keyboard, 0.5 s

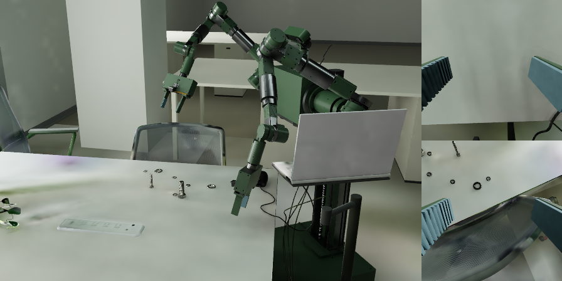R -186 569 2007, -36 84 -40, -82 -9 57, 86. L 100 757 1392, -26 96 -8, 36 18 92, 86. Camera 827, 0 34 94, 100 0 0

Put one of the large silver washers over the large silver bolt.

R> a4 f48 s125 i4 e1 l4 x1
